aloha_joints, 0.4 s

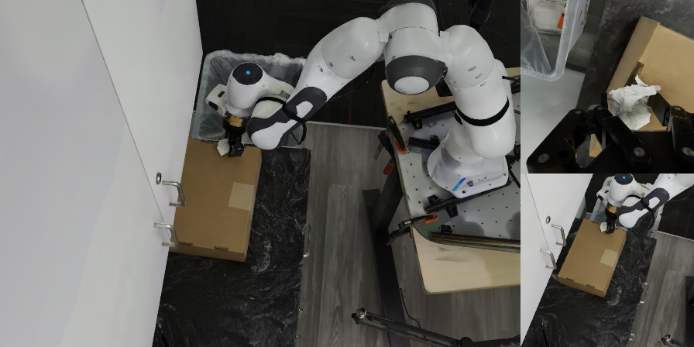R joints -9 29 -3 -119 13 157 -29, 615 -129 93, 17 2 -99, -10 99 0, 57. Camera 624 741 1714, -5 -43 -90, -99 11 0
[-0.158, 0.513, -0.045, -2.069, 0.228, 2.746, -0.502, 0.64]

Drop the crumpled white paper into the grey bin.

[-0.164, 0.509, -0.042, -2.077, 0.227, 2.751, -0.504, 0.17]
